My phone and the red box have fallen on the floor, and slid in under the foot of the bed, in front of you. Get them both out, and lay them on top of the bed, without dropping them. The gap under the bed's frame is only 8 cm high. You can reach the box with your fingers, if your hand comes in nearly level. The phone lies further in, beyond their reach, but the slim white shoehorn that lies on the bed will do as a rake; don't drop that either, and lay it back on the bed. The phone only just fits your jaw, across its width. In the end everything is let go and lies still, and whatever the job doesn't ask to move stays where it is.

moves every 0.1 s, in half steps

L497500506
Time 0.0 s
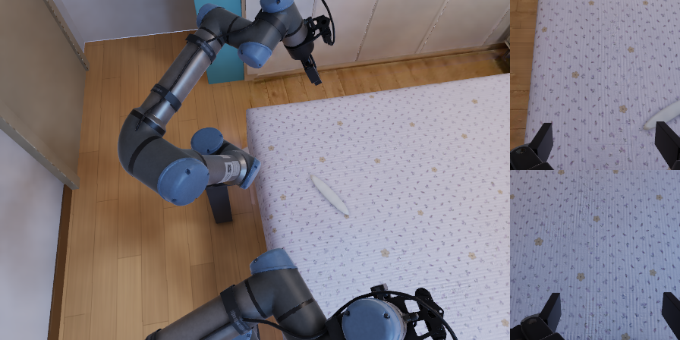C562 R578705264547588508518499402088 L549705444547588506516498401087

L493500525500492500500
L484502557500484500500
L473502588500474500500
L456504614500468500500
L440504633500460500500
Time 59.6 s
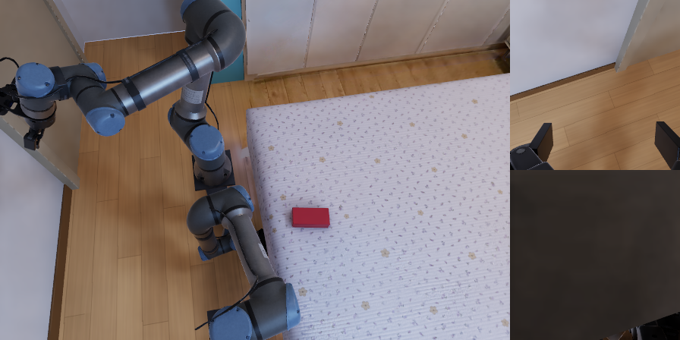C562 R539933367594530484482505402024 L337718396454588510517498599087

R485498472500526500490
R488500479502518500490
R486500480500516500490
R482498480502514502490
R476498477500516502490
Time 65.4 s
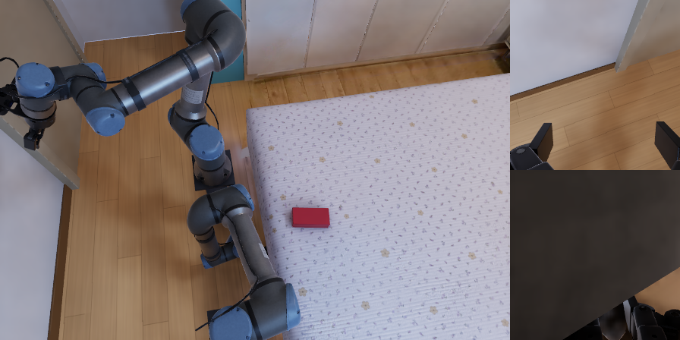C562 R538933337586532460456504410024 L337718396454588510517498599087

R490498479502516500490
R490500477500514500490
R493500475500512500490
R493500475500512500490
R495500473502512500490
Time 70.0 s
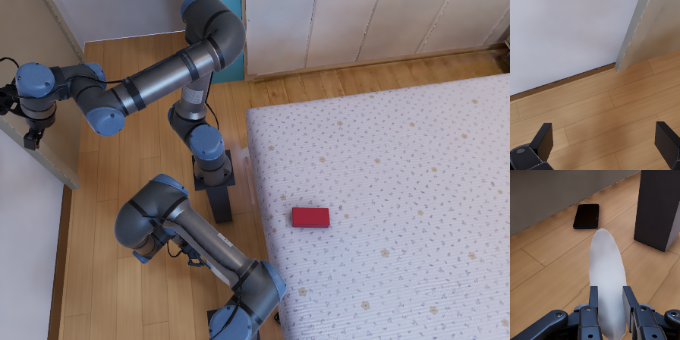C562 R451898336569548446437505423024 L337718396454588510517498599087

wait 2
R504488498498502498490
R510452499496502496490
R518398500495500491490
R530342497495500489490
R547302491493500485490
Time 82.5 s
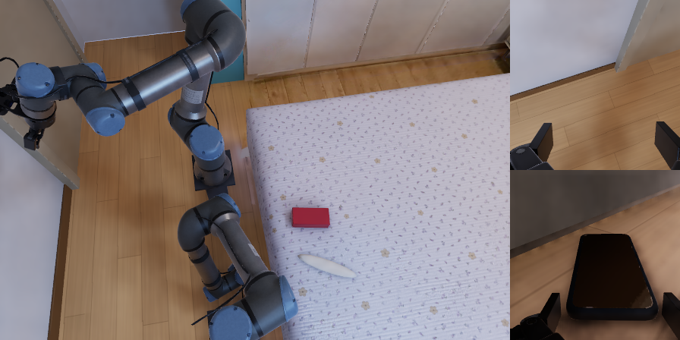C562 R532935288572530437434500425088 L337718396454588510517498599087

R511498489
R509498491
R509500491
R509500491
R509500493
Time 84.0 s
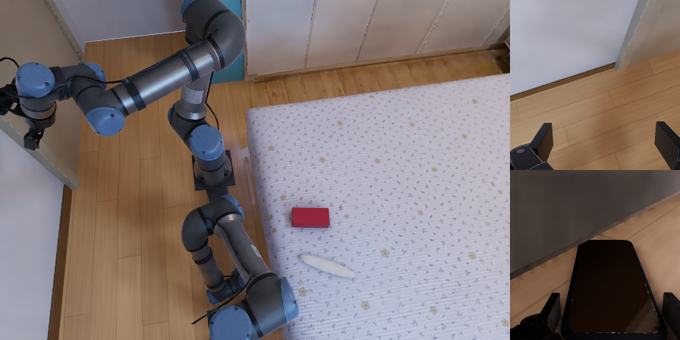C562 R536935284572530437434500425088 L337718396454588510517498599087

R507498495
R507498495
R507498495
R502500496
R502500496500502500460
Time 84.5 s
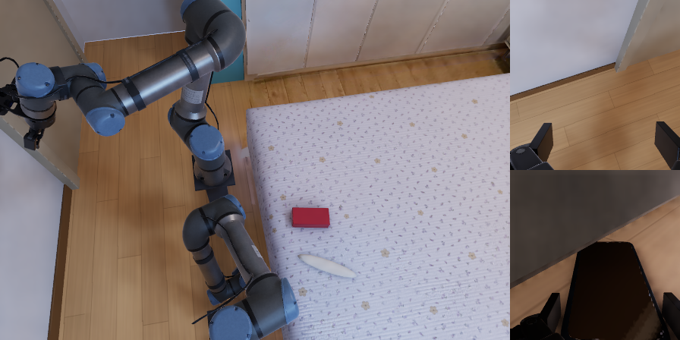C562 R537935283572530437434500425088 L337718396454588510517498599087

R500500498500502500460
R500500498500502500460
R500500502500500500460
R500500502502500500460
R500500500500500500460
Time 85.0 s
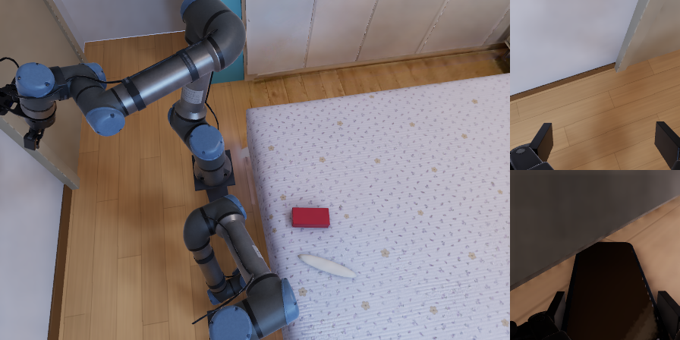C562 R537934283571530437434500425081 L337718396454588510517498599087

hold
hold
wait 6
R491498507
R482496514
R478496522
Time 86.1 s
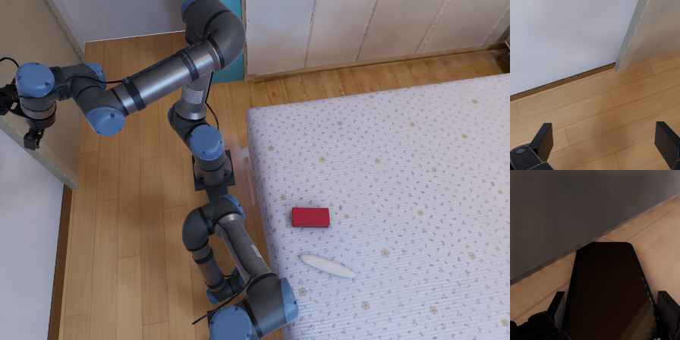C562 R535934284571530436434500425081 L337718396454588510517498599087

R478496522
R484498516
R486496515
R488494515
R484494516
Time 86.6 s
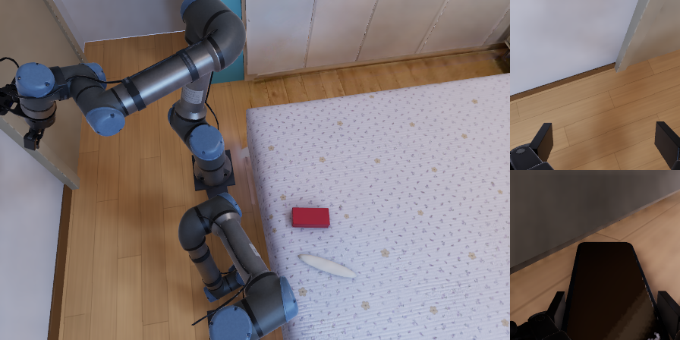C562 R532933287571530437434500425081 L337718396454588510517498599087

R486494515
R487494513
R489494513
R489496511
R493496507
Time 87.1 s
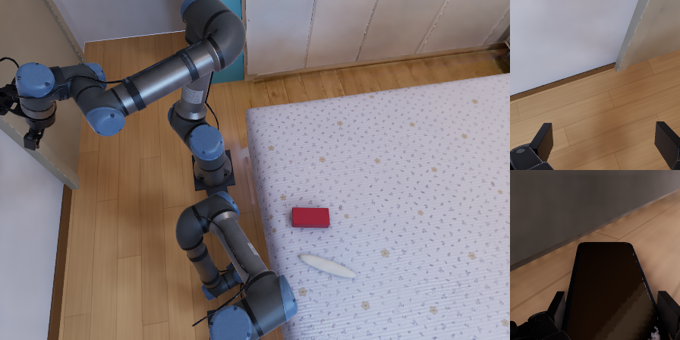C562 R530932289571530437434500425081 L337718396454588510517498599087

R491490511
R484484516
R480478520
R487484513
R495492508
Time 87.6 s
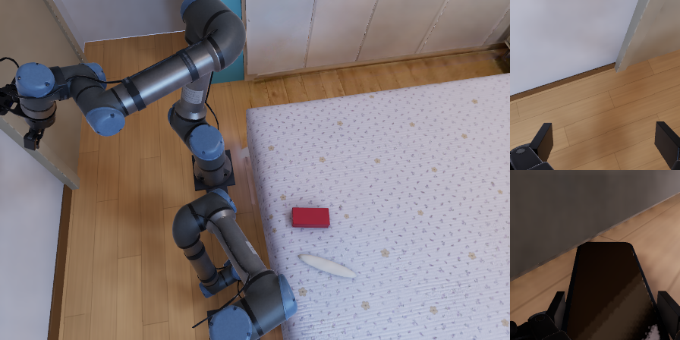C562 R527929292571530437434500425081 L337718396454588510517498599087

hold
R498500504
R498500504
R498500504
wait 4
R475492524502498502490
R408472573504496502490
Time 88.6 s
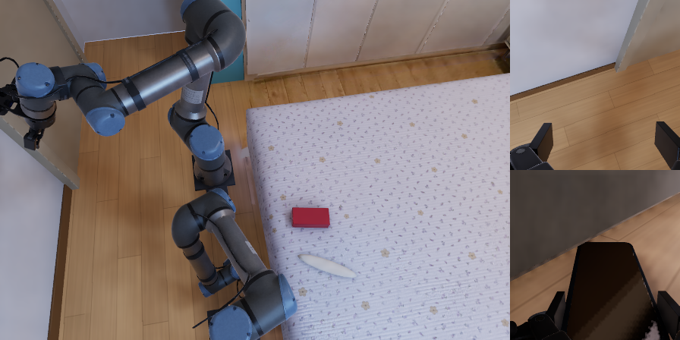C562 R524928295571531437434500425081 L337718396454588510517498599087

R322440622505492507490
R259412634505490507490
R256402603505490509490
R319422558504492504490
R413460521
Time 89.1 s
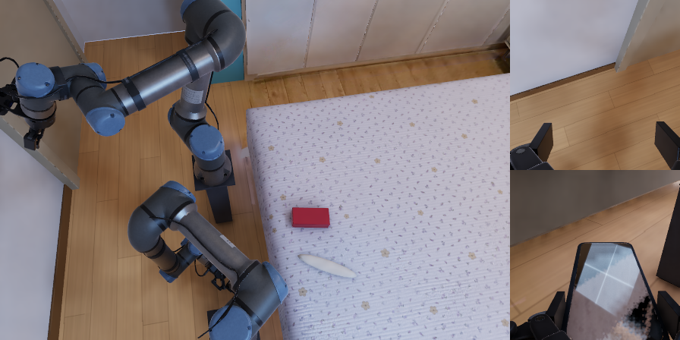C562 R479911317574536443439500421081 L337718396454588510517498599087

R477490504
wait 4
R500490502
R493456513498500496490
R485406531497500492490
R477354546495498487490
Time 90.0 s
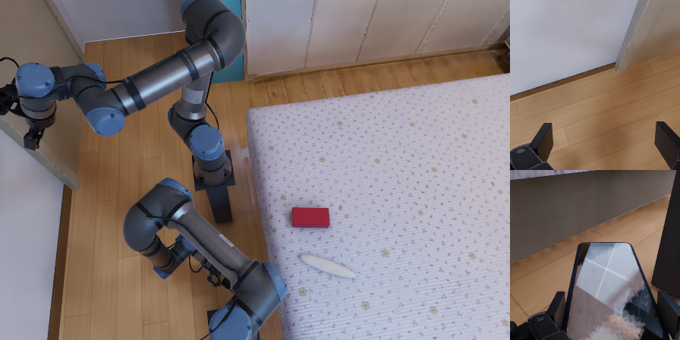C562 R476900320575533443440501420081 L337718396454588510517498599087

R479312550495498485490
R485276551496498483490
R497252546494498483490
R510236535494496481490
R524234523492494481490
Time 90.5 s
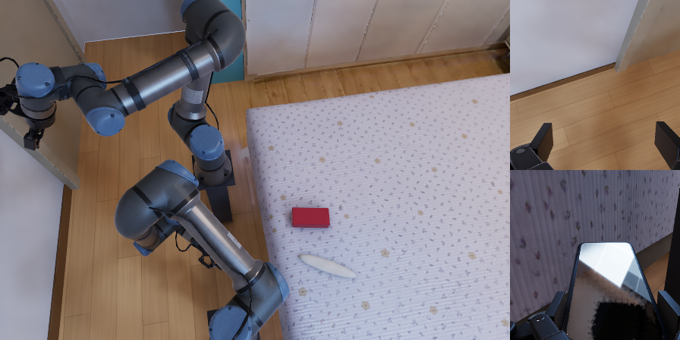C562 R475847330580519444442505419081 L337718396454588510517498599087

R535240510494494481490
R544258499492496483490
R549286489493496485490
R548324485495496487490
R540368484497498492490
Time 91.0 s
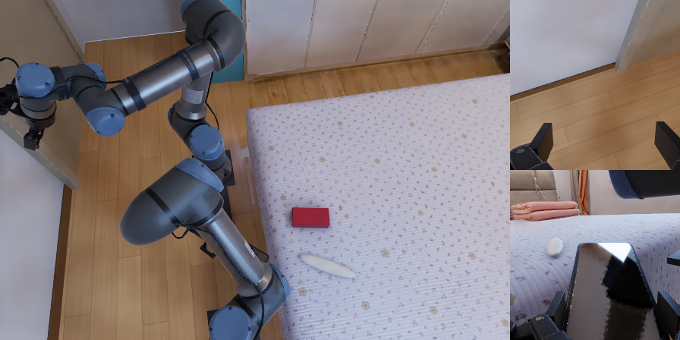C562 R485797329584506446446508416081 L337718396454588510517498599087

R525420489
R513464495
R504490500
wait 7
R510502499
R539502496500504504490
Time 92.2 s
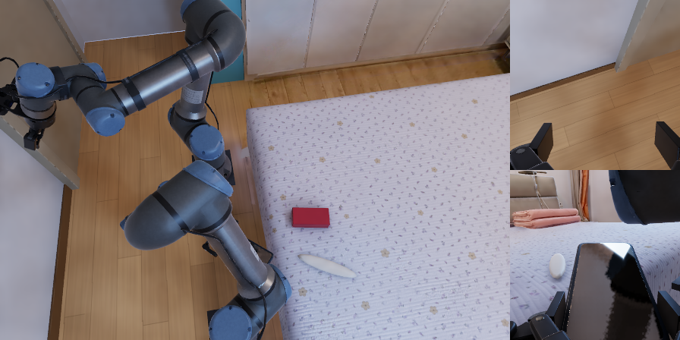C562 R488790328584505446446508416081 L337718396454588510517498599087

R581504490499510508490
R623506481501516514490
R655510464502518516490
R673510441504522519490
R682510416506524519490
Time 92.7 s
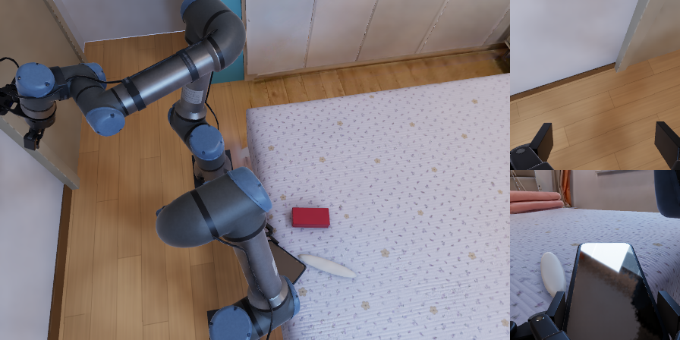C562 R519792320575515435434502425081 L337718396454588510517498599087

R678510392508526517490
R666512368509524515490
R646510354509524511490
R620510348509522509490
R594506353510520505490
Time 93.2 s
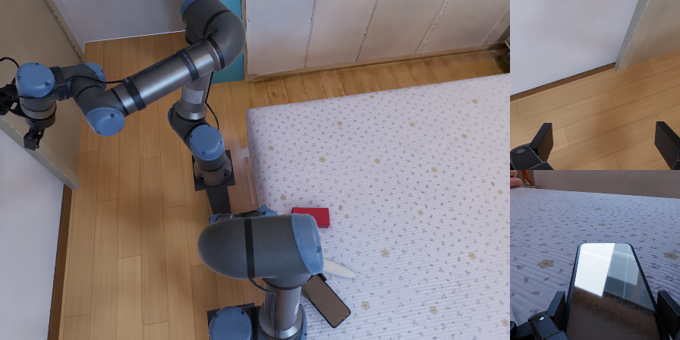C562 R554794289559527424421499438081 L337718396454588510517498599087

R568506368508516505490
R545504396506512503490
R525504434502508502490
R509502471
R503500492
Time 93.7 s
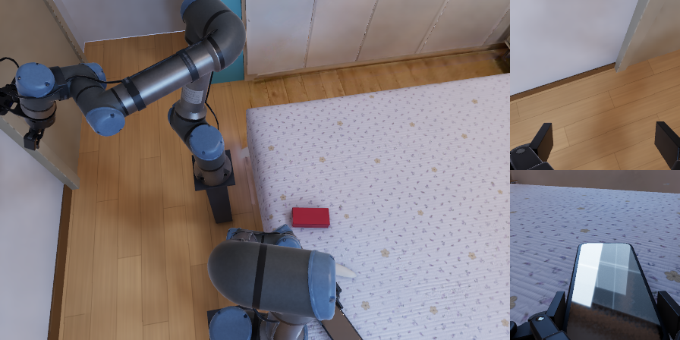C562 R562794272553531421417500445081 L337718396454588510517498599087

hold
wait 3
R500516500
R500542500
R500552500
R500534498
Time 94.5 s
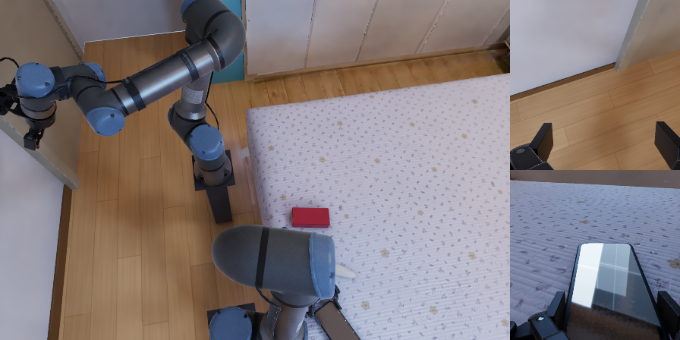C562 R562801272553531421417500445081 L337718396454588510517498599087

R500510498
R500500500
R500500500
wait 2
R500500500502500500514
R500500500502500500508
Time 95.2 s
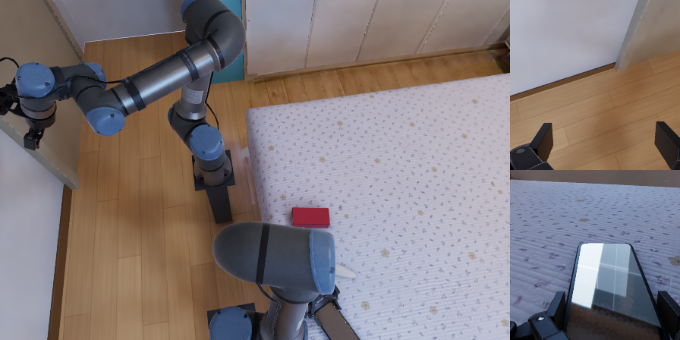C562 R562801272553531421417500445082 L337718396454588510517498599087

R500500500500500500508
R500500500500500500505
hold
hold
hold
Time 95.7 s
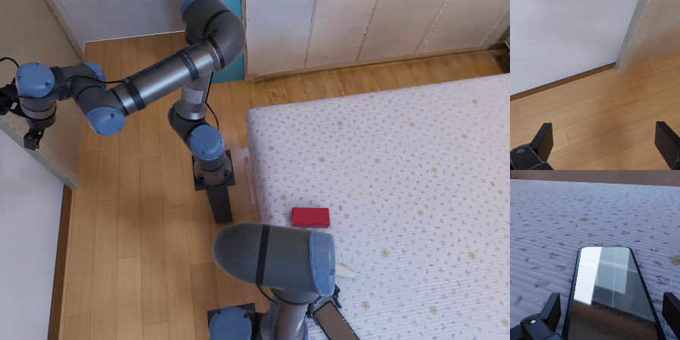C562 R562801272553531421417500445088 L337718396454588510517498599087

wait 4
R495492506
R491482513
R486476519
R488476521
R488476521
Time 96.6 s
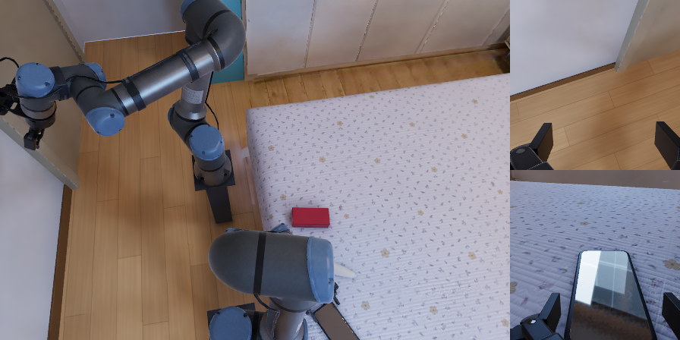C562 R560797274553531421417500444088 L337718396454588510517498599087

R488476521
R488476519
R488476519
R493484513
R495492508
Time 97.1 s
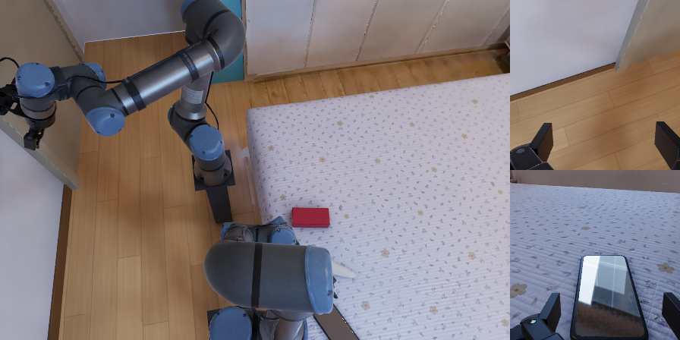C562 R557793278553531421417500444088 L337718396454588510517498599087

hold
hold
hold
hold
hold
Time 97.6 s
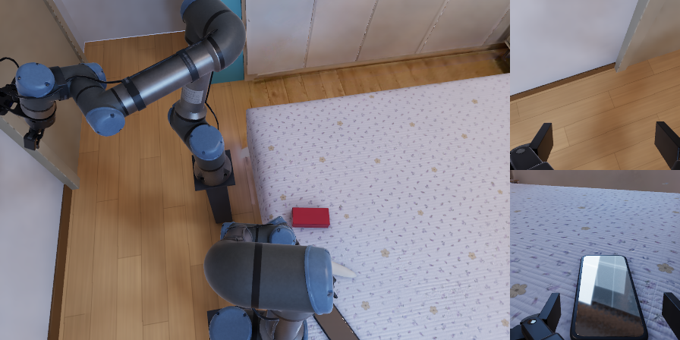C562 R557792278553531421417500444088 L337718396454588510517498599087

hold
hold
hold
hold
hold
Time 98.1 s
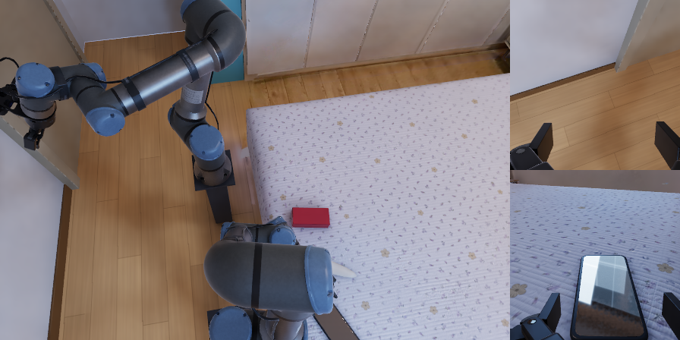C562 R557792278553531421417500445088 L337718396454588510517498599087

hold
hold
hold
hold
hold
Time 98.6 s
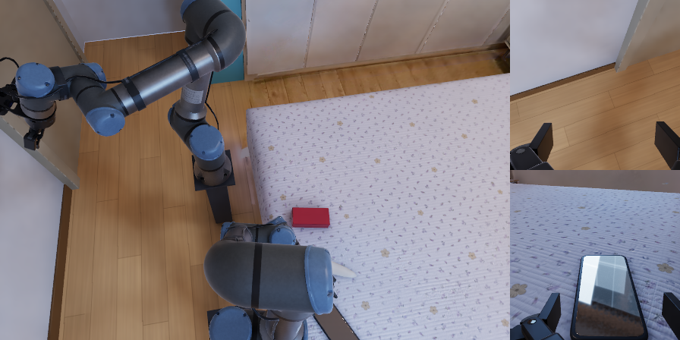C562 R557792278553531421417500445088 L337718396454588510517498599087

done
